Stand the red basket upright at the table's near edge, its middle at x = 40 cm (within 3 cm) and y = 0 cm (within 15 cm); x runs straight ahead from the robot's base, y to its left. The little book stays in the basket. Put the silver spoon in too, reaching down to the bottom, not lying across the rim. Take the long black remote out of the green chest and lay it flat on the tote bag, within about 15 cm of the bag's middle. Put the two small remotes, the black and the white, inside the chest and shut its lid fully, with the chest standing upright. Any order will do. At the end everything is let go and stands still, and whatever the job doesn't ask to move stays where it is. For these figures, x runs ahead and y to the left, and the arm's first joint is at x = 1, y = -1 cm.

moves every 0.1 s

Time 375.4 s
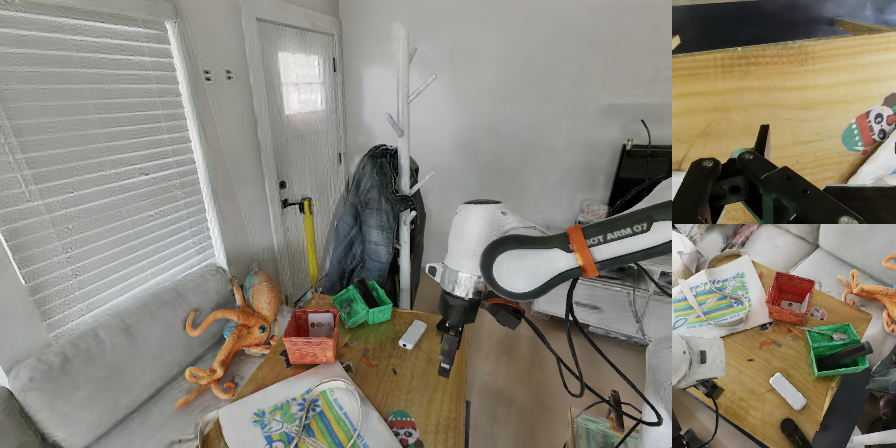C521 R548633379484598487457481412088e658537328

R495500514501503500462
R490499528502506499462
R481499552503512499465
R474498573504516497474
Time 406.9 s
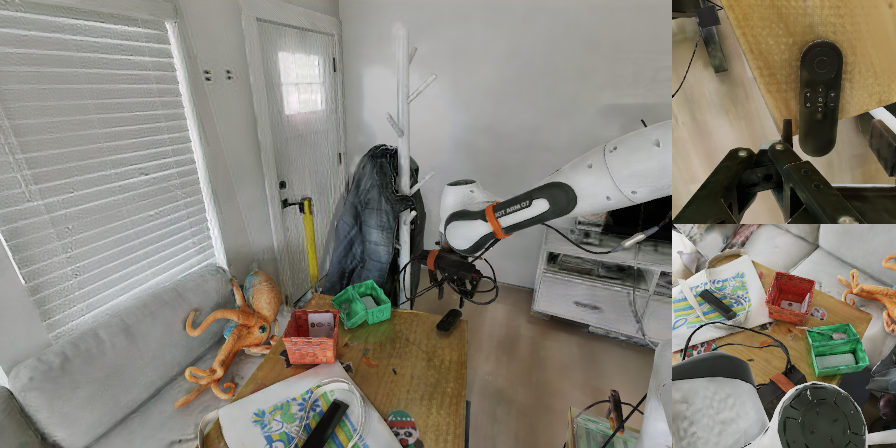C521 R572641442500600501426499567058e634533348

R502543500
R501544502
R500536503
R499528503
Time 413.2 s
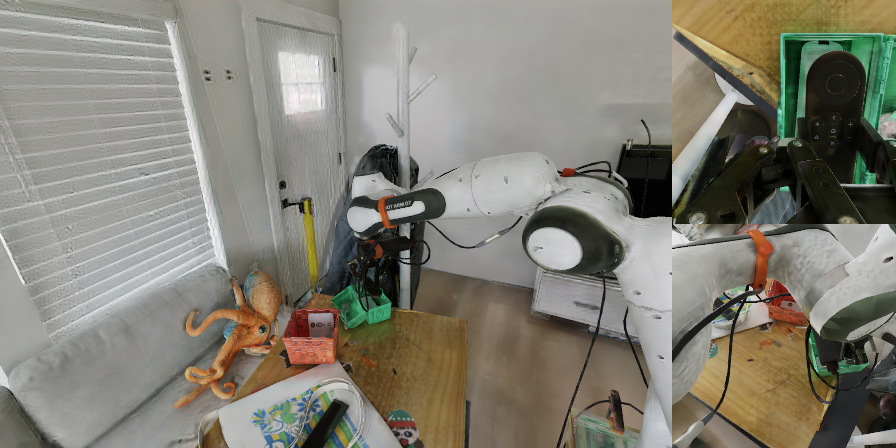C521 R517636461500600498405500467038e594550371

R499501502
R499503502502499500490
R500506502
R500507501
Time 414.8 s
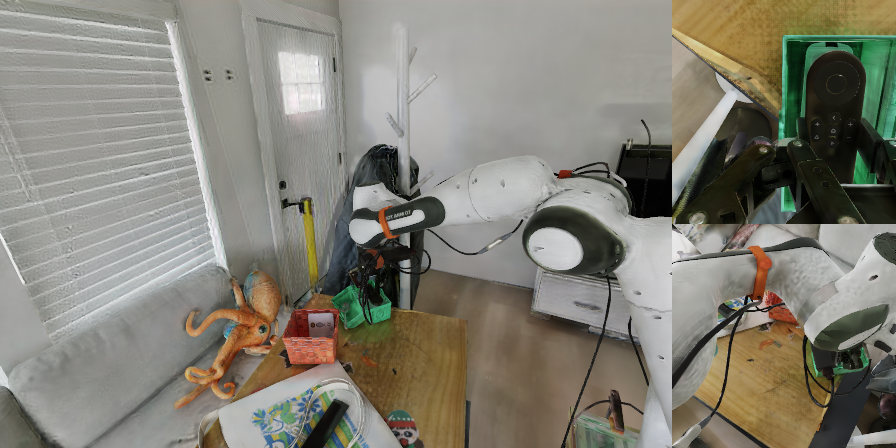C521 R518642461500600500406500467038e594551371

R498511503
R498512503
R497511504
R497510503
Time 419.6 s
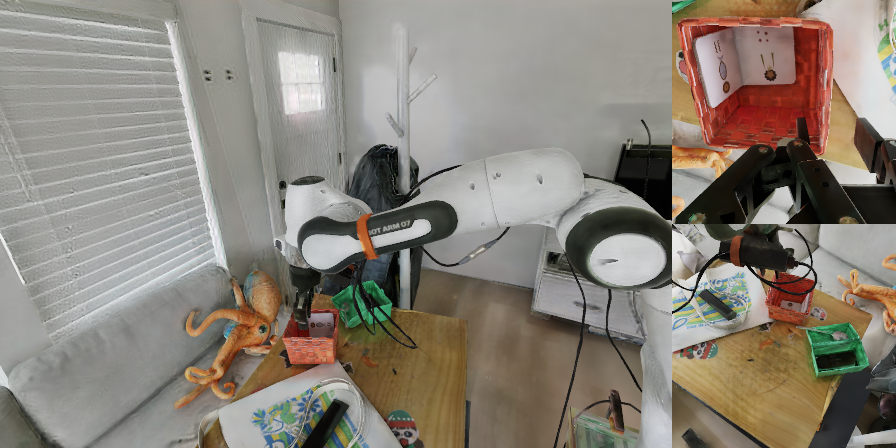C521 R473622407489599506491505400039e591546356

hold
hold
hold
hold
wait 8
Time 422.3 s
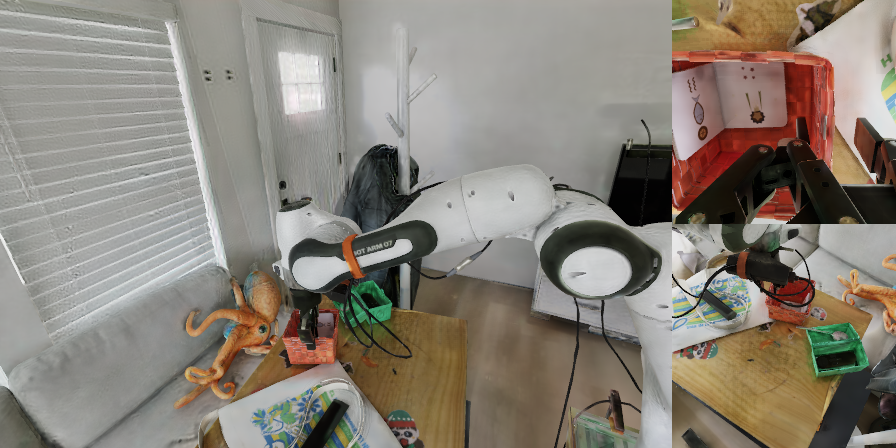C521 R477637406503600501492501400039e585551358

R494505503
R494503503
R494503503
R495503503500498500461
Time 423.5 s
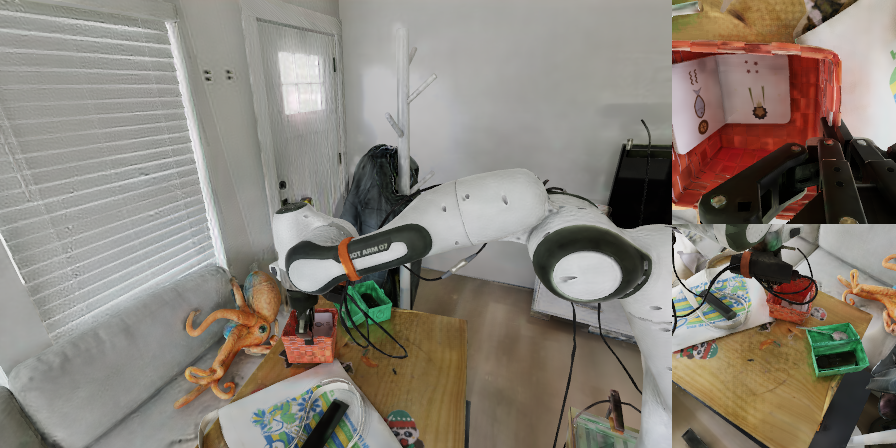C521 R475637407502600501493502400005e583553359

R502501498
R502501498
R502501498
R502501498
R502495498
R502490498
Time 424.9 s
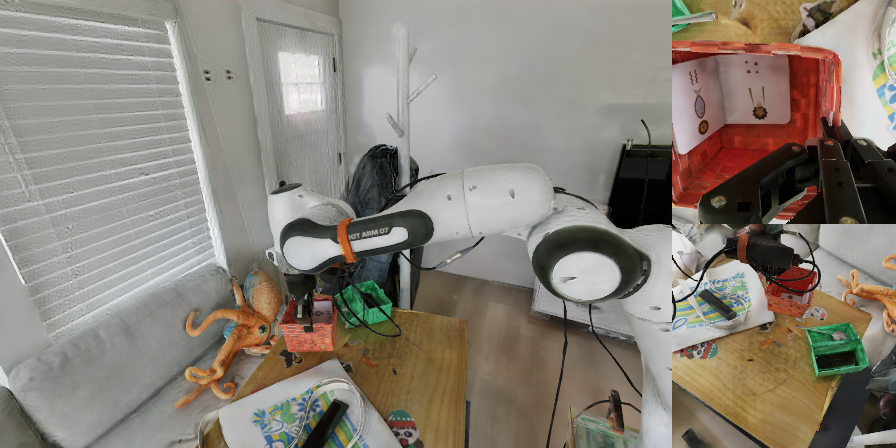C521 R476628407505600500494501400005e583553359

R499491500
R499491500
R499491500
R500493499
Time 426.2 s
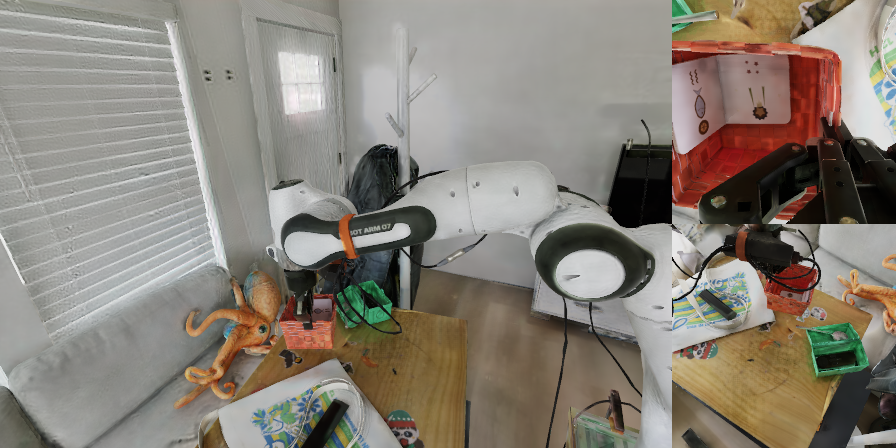C521 R476625407503600500493501400005e584552359

hold
hold
hold
hold
R498500501
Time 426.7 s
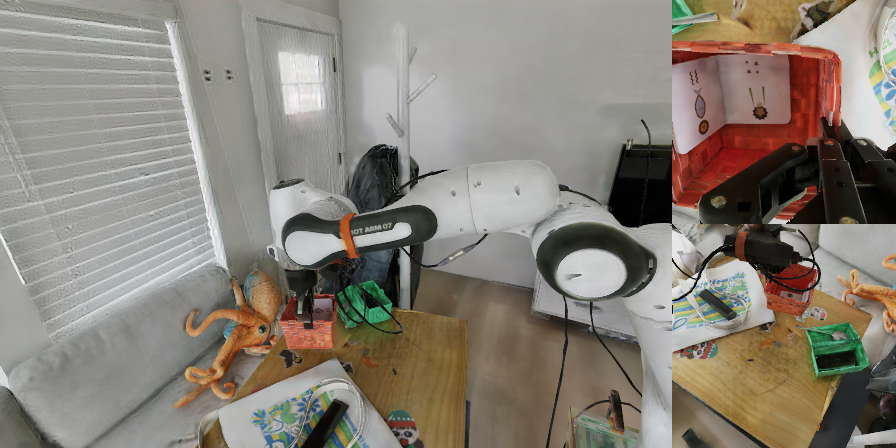C521 R476625407503600500493501400005e584552358

hold
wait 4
R506491496501502500495
R514481492501504500495
R529483484502506500495
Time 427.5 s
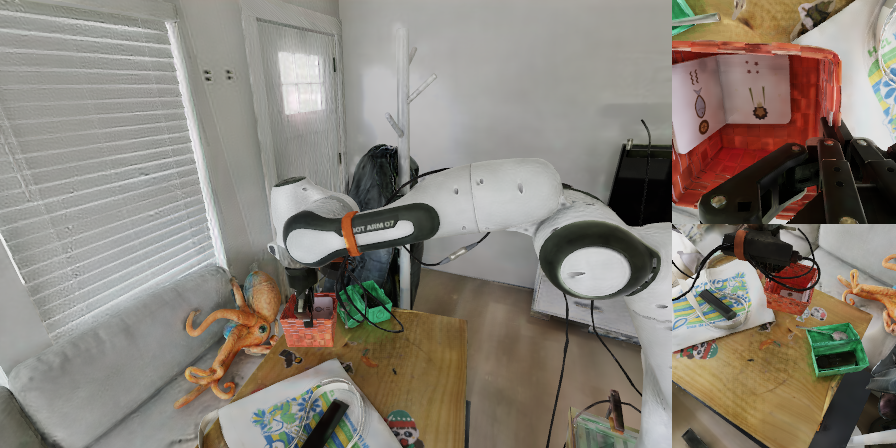C521 R477623406502600501492501400005e586550358

R543489476502508500495
R560500467503509499495
R572508461504510499495
R580512457505510499495
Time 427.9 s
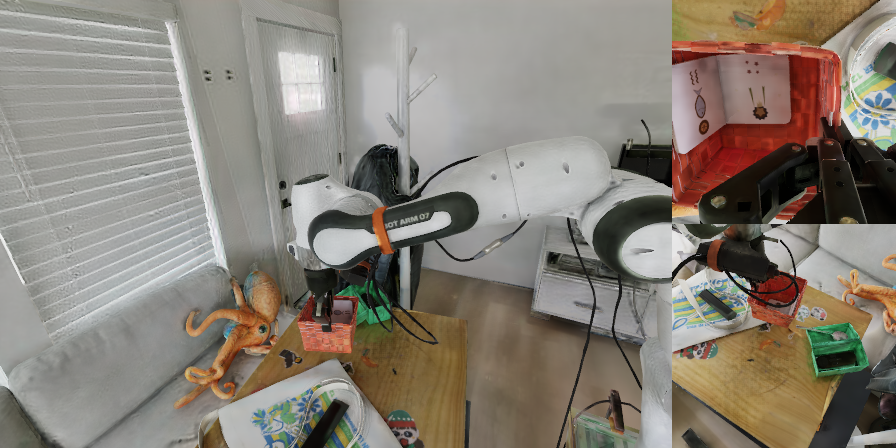C521 R490622398502600501484501401005e599541352

R585514457506510499495
R587513458507510500495
R587513459507510500495
R586512460507510500495
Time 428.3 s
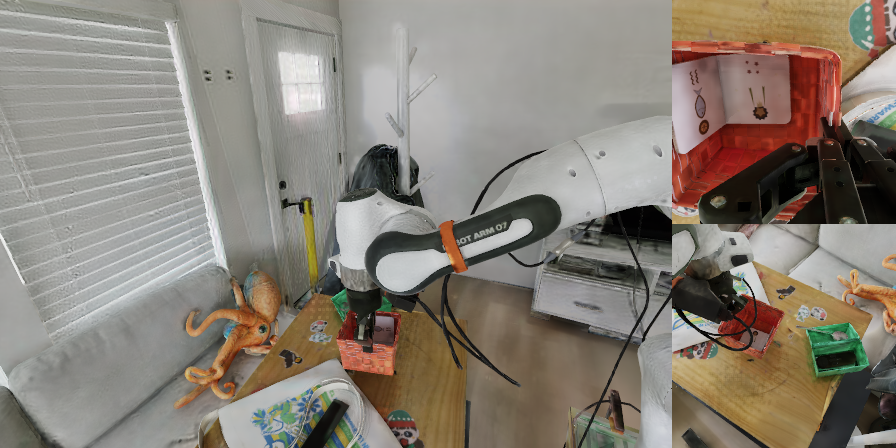C521 R512627386504600502474503403005e620534343

R584511460507510501495
R579511462508509501495
R574512464508509501495
R554517475508506501495
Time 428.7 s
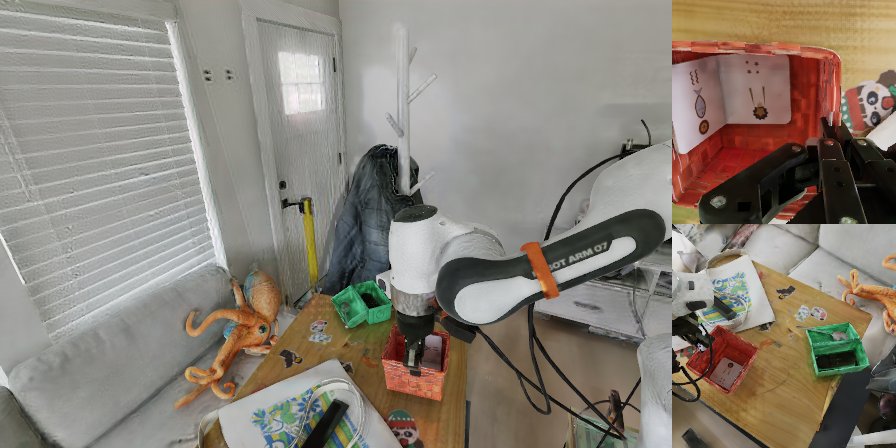C521 R534632374505600504466506406005e641532336

R535522487507504501495
R517520497506502501495
R506517502505501500495
R500508505505501500495
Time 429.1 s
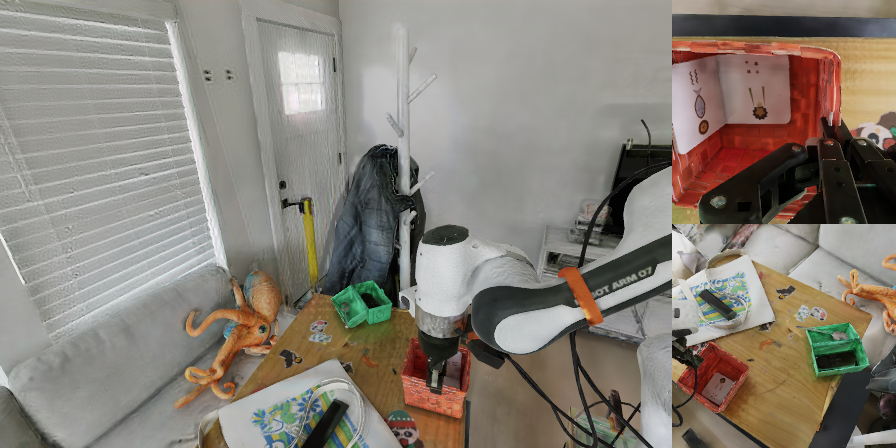C521 R541639370503600506464507407005e648534333

R498501506505501500495
R498500505504500499495
R498500505504500499495
R498500505504500499529
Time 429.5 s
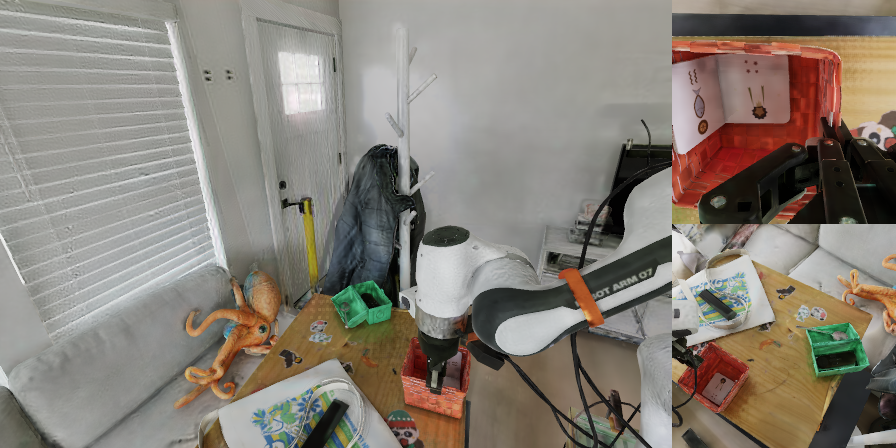C521 R541639371503600506463507407006e648534333

R498500505504500499529
R498500504503500499527
R498499503502500499518
R498499502501500500510
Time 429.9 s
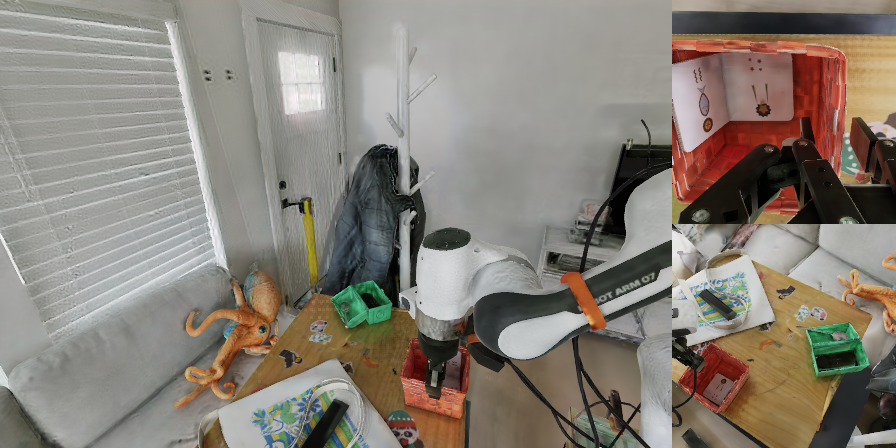C521 R541639371503600509464510407033e648534333

R498499501
R498499501
hold
hold
hold
R499499501
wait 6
R500492499
R500484498
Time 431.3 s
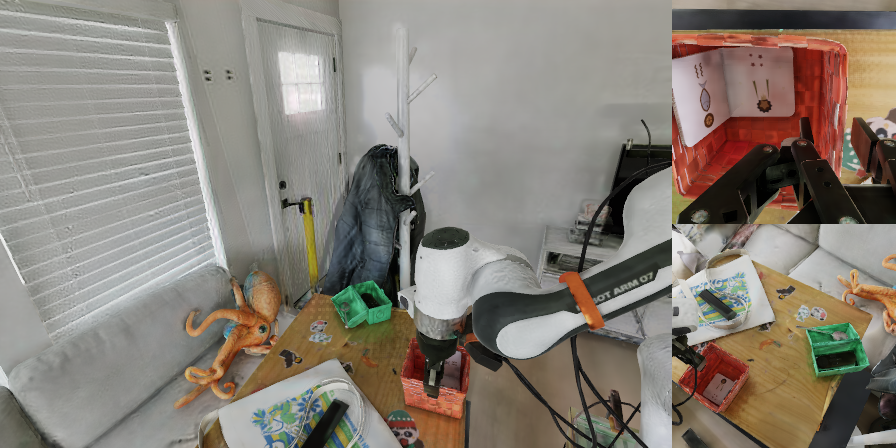C521 R540638372503600510463510408034e648534333

R496472505502505501500
R492463512503509502500
R480467532507519505500
R470475550510528508500
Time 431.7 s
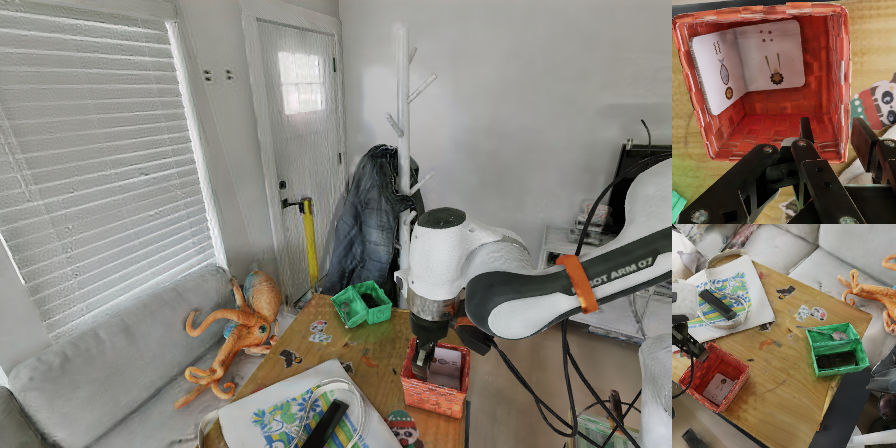C521 R536629378500599514452512413034e646533332

R463487562511533510500
R455498568511535511500
R451505570511536511500
R448507570511537511500
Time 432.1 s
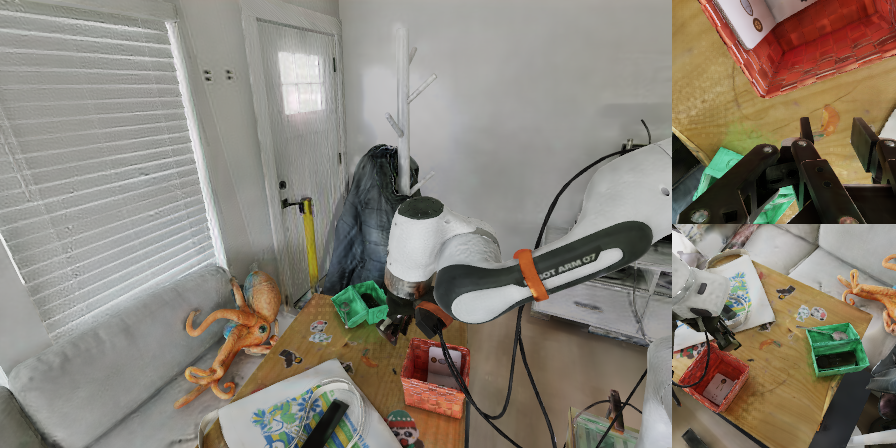C521 R525626398495596528423514438034e635532335

R446508570511537511500
R445509570512537512500
R444511571512537513500
R444512571512537513500
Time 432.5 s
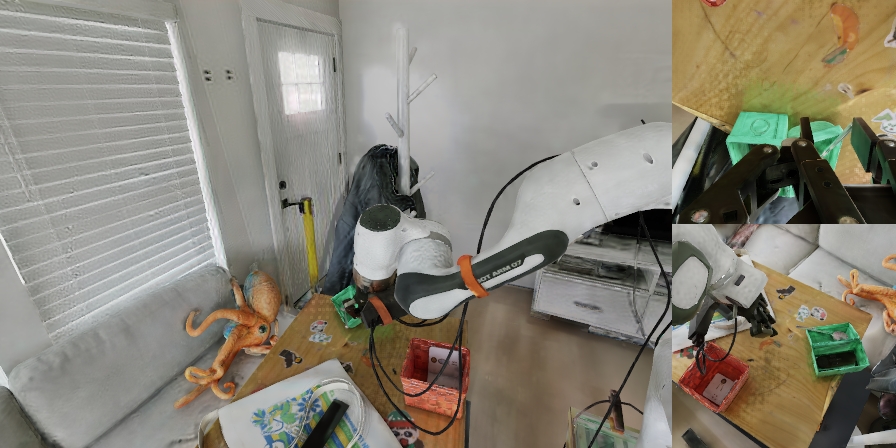C521 R511628419497591542404509473034e618534345

R451512561510532511500
R458510551508526509500
R473506532505517505500
R485501518503510502500
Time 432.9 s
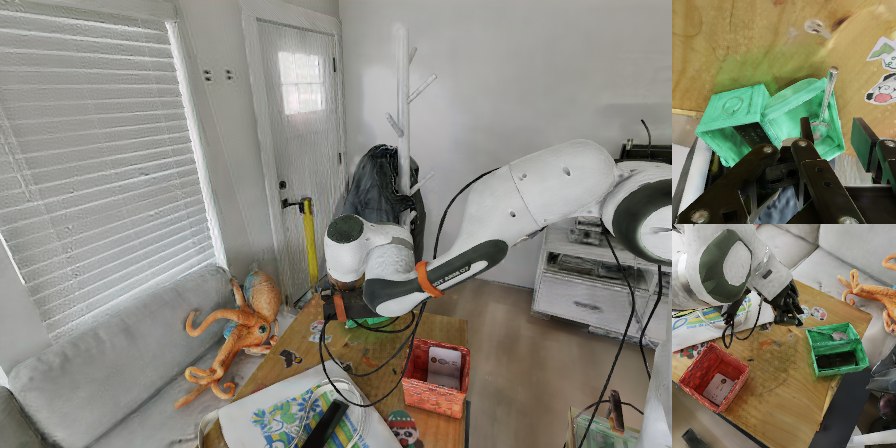C521 R499632433499587549400500498034e604539355

R494497507501505500500
R499495502
R502495500
R502497498
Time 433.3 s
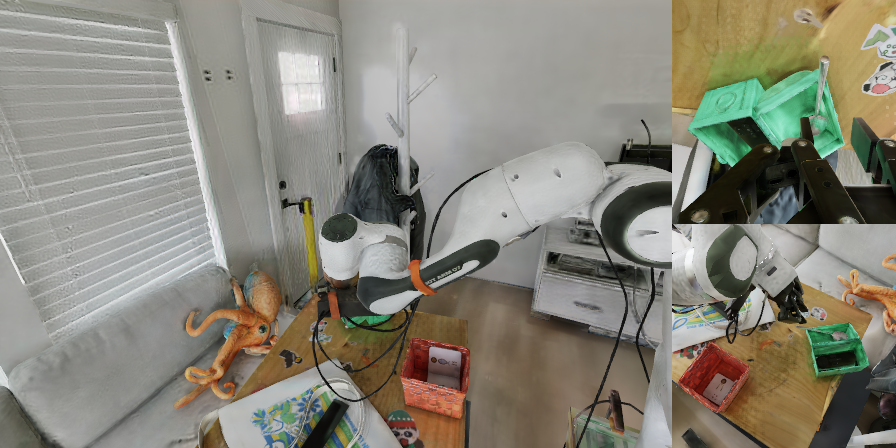C521 R498631435500587550400500501034e602540356

R502499498
R501500497
hold
hold
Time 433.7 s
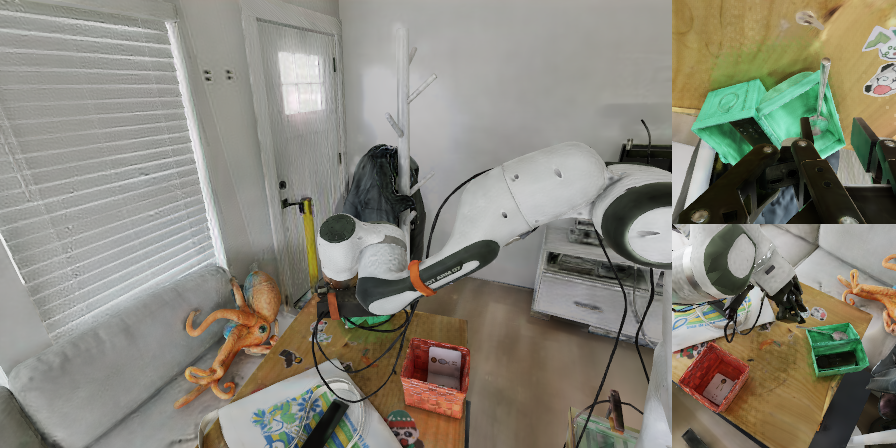C521 R498631434501587550400501501034e602540356

hold
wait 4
R500507500500499501500
R499514501500498501500
R499525501
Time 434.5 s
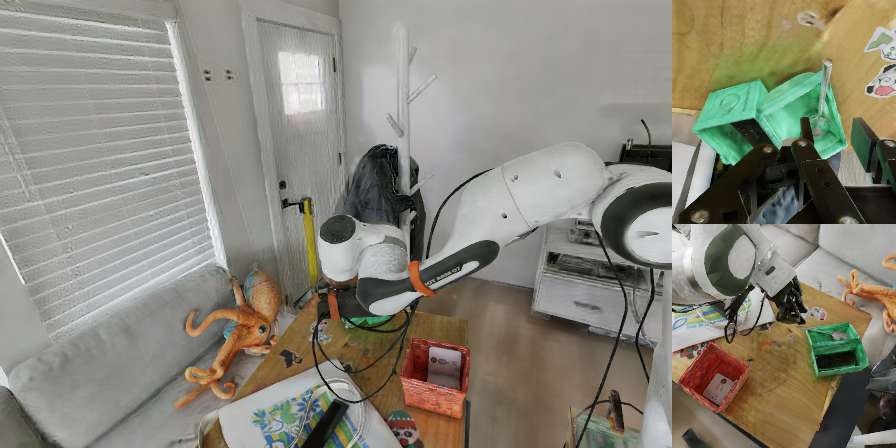C521 R498632434501587550400501501034e602541356

R498535502500497501500
R498538502501497501500
R498537502
R498529501
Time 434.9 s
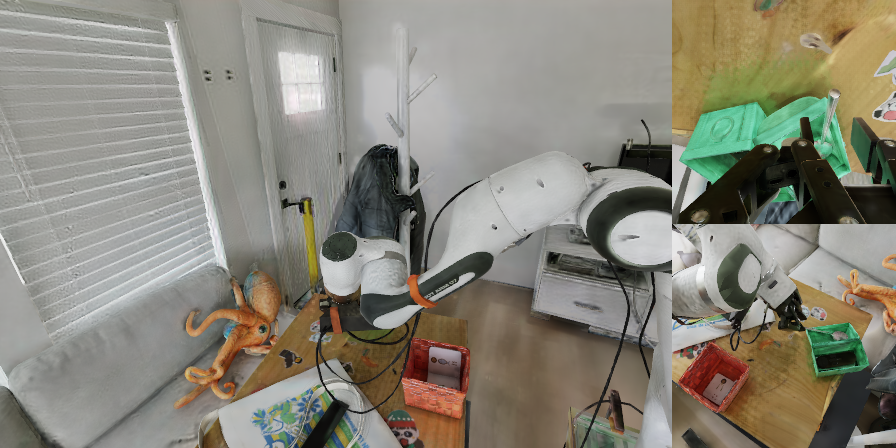C521 R498642435501587550400502500034e599542358

R498521500
R498512500
R498506499
R498504499
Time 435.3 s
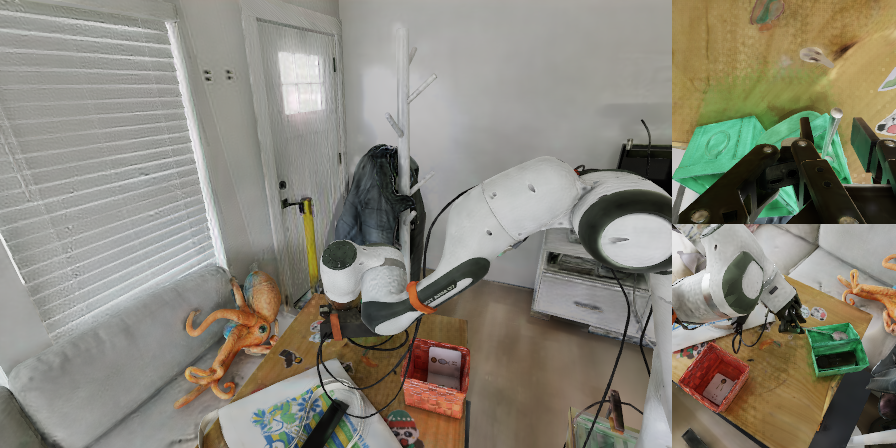C521 R498646435501587550400502500034e598543359

R498503499
R500503500500499502466
R501502500500500501466
R501501500500500500469
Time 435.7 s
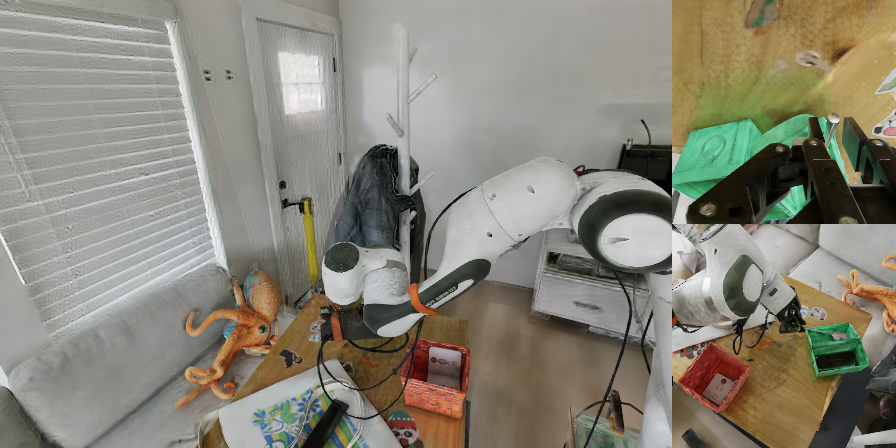C521 R498647435500587550400500499017e598543359

R501499500500500500478
R500499500500500500488
R500499500500500500493
R500499500500500500493
R500499500500500500493
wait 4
R500493496
R500487493
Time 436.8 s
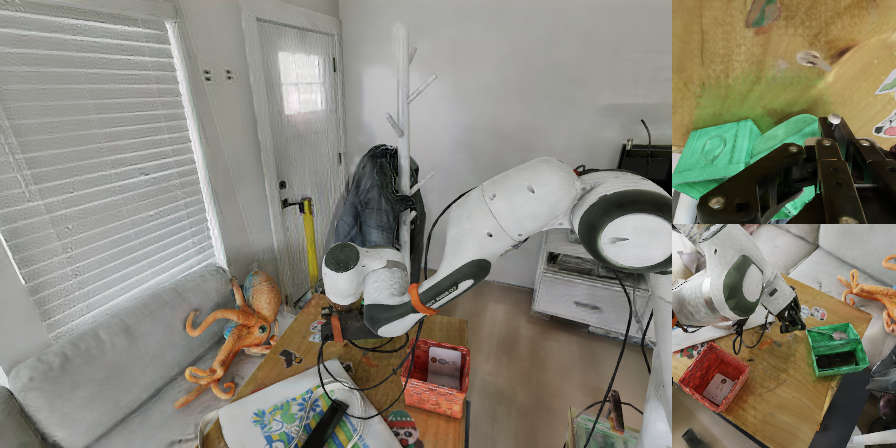C521 R498646435499586550400500499008e598543358

R500472489
R501461486
R503459485
R504462485
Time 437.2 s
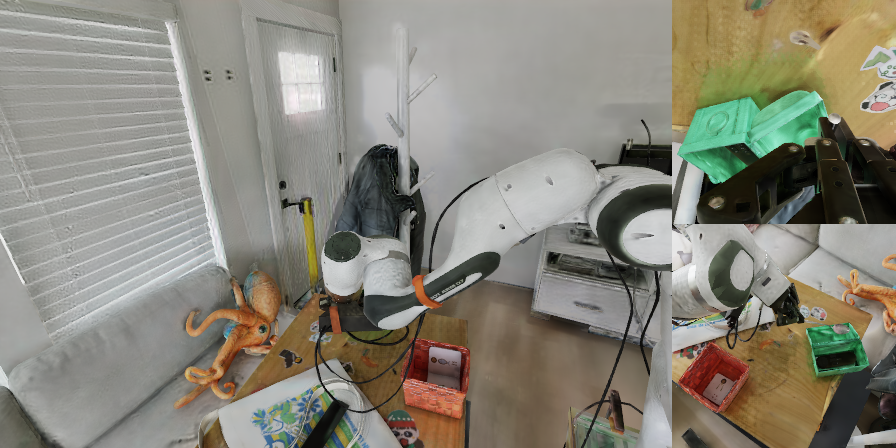C521 R497637433498585552400498499008e602541356

R504475488497500498493
R503488492497499497493
R502497494497499497493
R502502495496499497493
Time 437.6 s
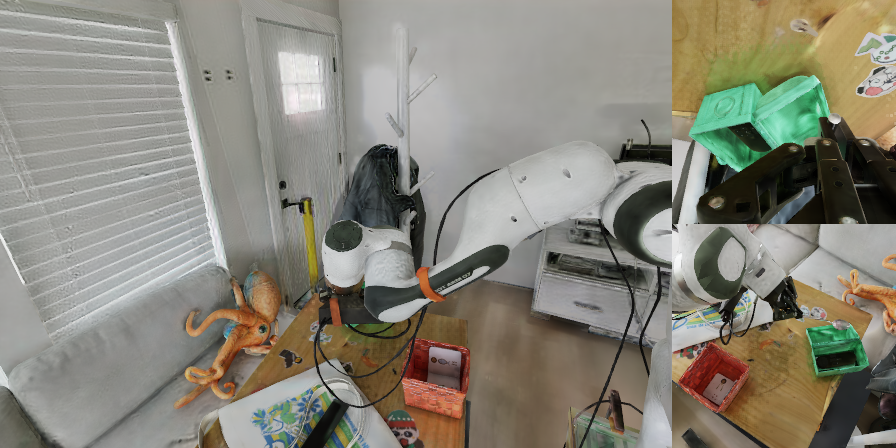C521 R497631432498585553400497500008e604539354

R502503495496499497493
R502503495496499497493
R500501496497499497493
R499500498
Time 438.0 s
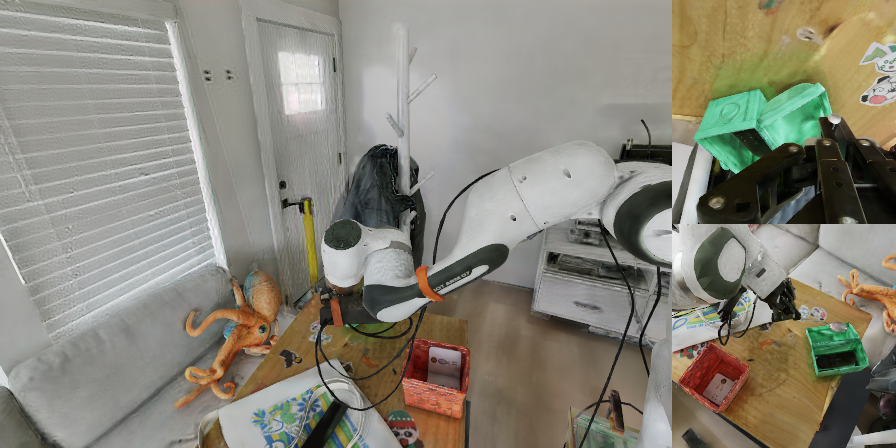C521 R498632430499586550400500499008e604539354

R498499499
R498499501
R498500502
R498501502
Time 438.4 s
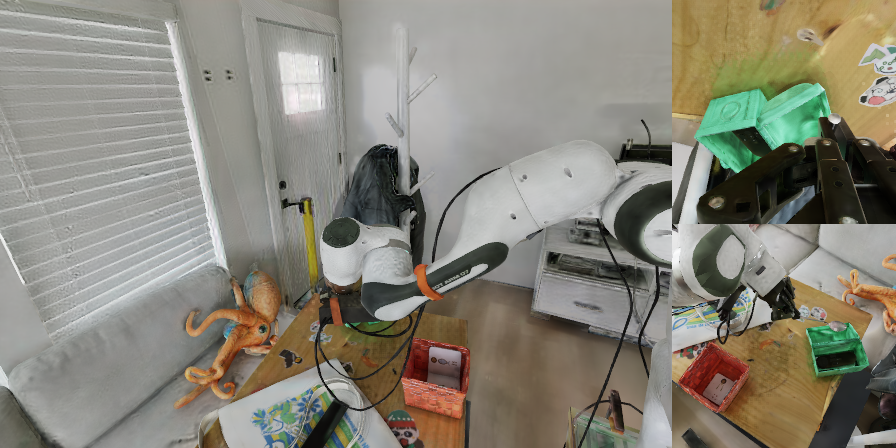C521 R498631430500587550400500499008e604539354

R498502502
R499502501
R499502501
hold
